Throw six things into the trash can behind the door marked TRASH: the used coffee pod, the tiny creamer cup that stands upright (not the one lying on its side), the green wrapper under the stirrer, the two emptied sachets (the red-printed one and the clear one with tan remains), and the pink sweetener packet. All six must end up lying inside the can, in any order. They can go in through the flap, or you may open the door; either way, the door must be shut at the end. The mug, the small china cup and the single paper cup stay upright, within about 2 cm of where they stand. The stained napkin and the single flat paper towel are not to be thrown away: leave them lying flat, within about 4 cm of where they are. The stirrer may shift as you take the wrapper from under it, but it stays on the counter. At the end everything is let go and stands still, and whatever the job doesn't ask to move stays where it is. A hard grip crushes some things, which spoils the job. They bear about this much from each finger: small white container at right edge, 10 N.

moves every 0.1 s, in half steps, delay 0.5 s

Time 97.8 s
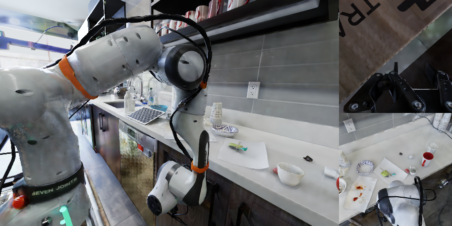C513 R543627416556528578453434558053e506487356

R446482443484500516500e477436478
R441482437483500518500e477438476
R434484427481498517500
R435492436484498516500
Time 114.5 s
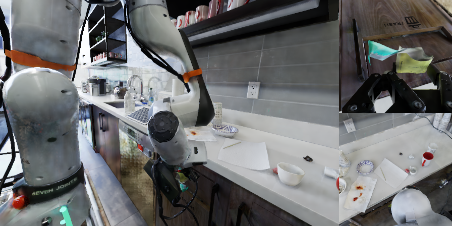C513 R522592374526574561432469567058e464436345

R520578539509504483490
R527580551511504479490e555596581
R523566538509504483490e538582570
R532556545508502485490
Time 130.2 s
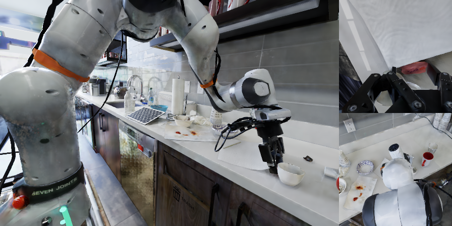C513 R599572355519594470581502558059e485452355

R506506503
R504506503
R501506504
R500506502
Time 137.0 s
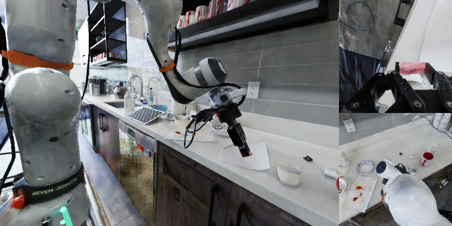C513 R567557355539584463551514585048e457432340

R405522524495468495490
R407526529495466495490
R417526528495468495490
R420536535495466495490
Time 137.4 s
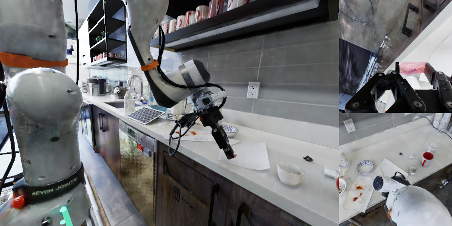C513 R555559355548581465536519591048e450429334

R423542539495466495490
R432544538497468495490
R435552543497466495490
R437562545495464495490
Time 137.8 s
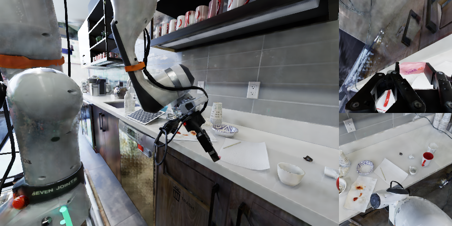C513 R543564358555578469520523595048e446428331

R445560540494468497490
R447570543492466499490
R451574545492464497490
R460566539492468497490
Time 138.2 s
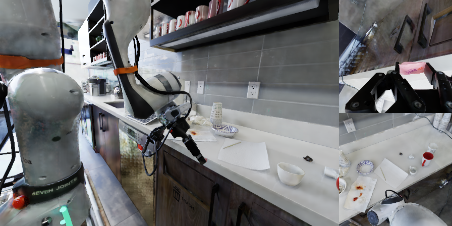C513 R534570363563574477504527596048e446428332

R462572539493466495490
R466576541491464495490
R472566536493470495490
R474574541492466497490
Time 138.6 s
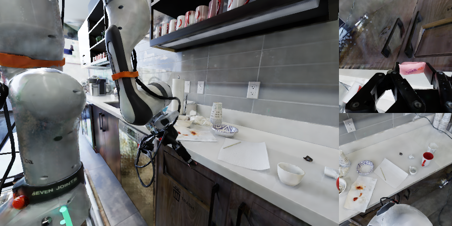C513 R527578369568572486486531594048e449430339

R477580547492462497490
R482570542494468497490
R481580544494466497490
R483586548494464497490
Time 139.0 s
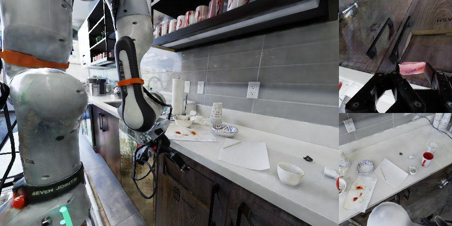C513 R522587374571570495471535589048e454433349

R484576542496468497490
R485582546494468497490
R486586551495466495490e554574571
R489578549497468495490e552570556
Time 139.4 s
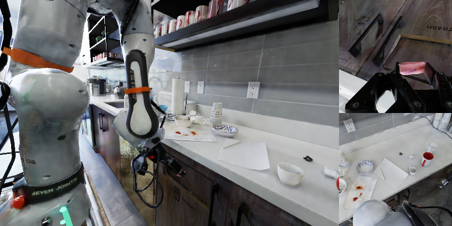C513 R519596379573569506456540581048e459439360

R496580556497472493490
R505578559497474491490
R513576565497474491490
R526566573500482488490e546578543
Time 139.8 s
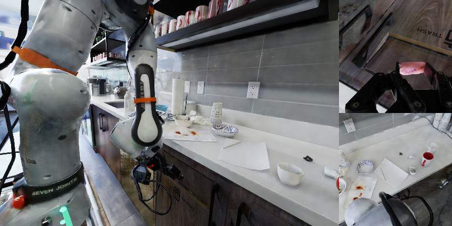C513 R518606385573567517444544570048e464446370

R537554576502488486490e541572536
R536542568502494488490
R543536565502498486490
R549532566503500482490
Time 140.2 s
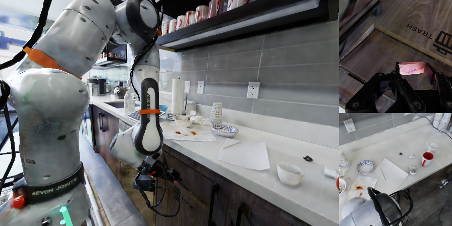C513 R518615394573563527436548560048e469456379

R541526551502502484490
R541528553503504482490
R542526555503504482490
R544522557503504480490
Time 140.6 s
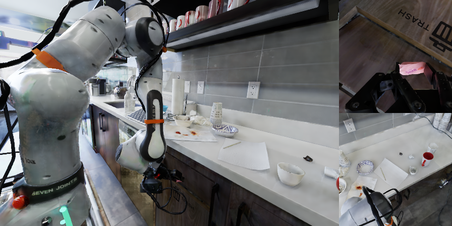C513 R523620405575557534436550558048e472465385

R535514548502504484490
R534510543502504484490
R532506541502504484490
R532500541502504484490
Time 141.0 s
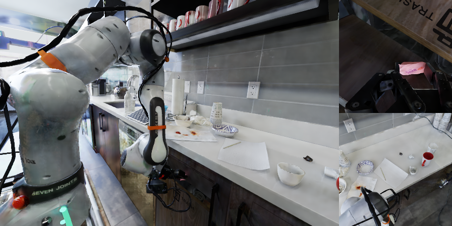C513 R528624412579551536439553559048e474472388

R528498541502504486490
R527498536502502486490
R525494536502502488490
R525494534502502488490
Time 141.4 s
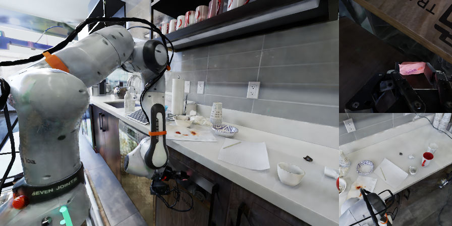C513 R532627417581546536442555560048e475478391

R525492534502504488490e492518513
R524490532502504488490e490516513
R520488527500504488521
R519486523499502490521
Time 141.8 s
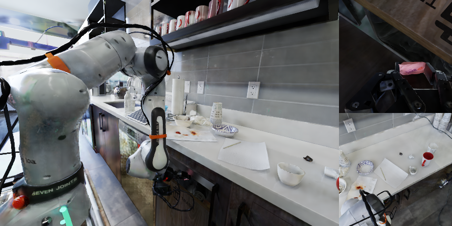C513 R534629420583542537444556561048e475482392

R519482519499502490521
R520480515499502492514
R517484511499504492505
R515484508497504493500
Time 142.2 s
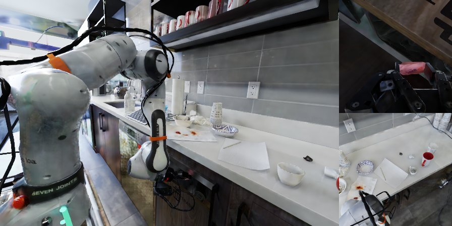C513 R535630422584540537445557562048e475484393

R515484508497502493500
R513484506499502494500
R511486506
R508488503
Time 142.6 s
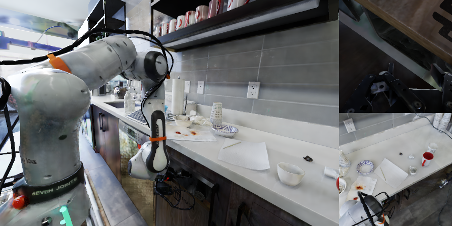C513 R535630424584539538446557562069e475485394

R506490501
R502492500
R502492498
R500494498
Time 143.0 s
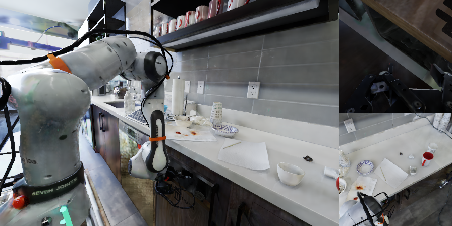C513 R536630425585538536448559562069e474485394

R500494498
R500496498
R498496498
R498496498
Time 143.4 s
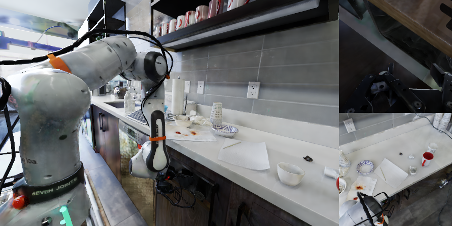C513 R537629425586537536448559562069e474485394

R498496498
R498496498
R498496498
R498496498
R498496498
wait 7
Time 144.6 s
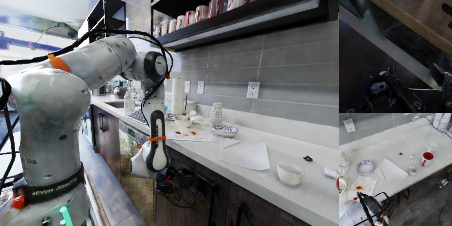C513 R537629425586537536449559562069e474485394

hold
R490496488499500506500
R480490473496500512500
R463482450493500519500
R451478432490500525500
R458480443493498523500
R455478439494498523500
R453480436494498525500
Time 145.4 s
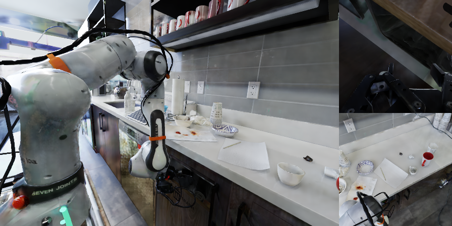C513 R536628424586537536448559562069e474483394

R459488447496498524500
R456490441496498524500
R451492434496498526500
R454502441496498526500
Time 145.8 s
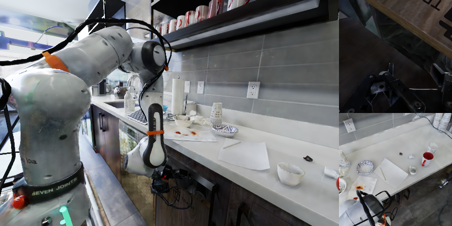C513 R531624415583546533444558559069e473475391

R444504429494500527500
R433508421494500529500
R426510416493500531500e517462452
R422480416489502533500e499430427
